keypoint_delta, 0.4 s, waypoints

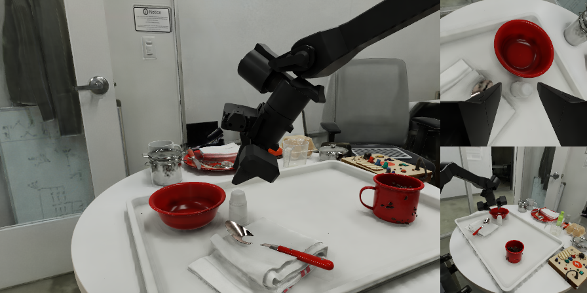R 28 189 522, -51 83 24, 9 -23 97, 49. Camera 321, -1 26 97, 100 3 0

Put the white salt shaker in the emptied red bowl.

R557525519453470489505502510
